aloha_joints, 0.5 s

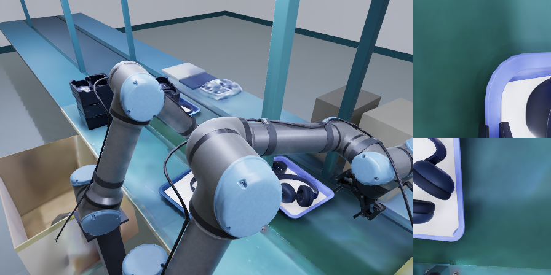R joints -106 -113 -81 -82 112 -10, 594 -415 223, 5 37 -93, -13 -92 -38, 87. L joints -100 -116 -115 -18 90 -94, 590 -20 45, 37 -3 -93, 92 -8 37, 11. Camera -140 -644 905, 51 65 -56, 79 -62 0
[-1.739, -2.020, -2.015, -0.312, 1.574, -1.646, 0.12, -1.852, -1.974, -1.406, -1.425, 1.959, -0.167, 1.00]

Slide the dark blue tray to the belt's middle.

[-1.675, -1.997, -2.053, -0.299, 1.557, -1.600, 0.00, -1.852, -1.974, -1.406, -1.425, 1.959, -0.167, 1.00]
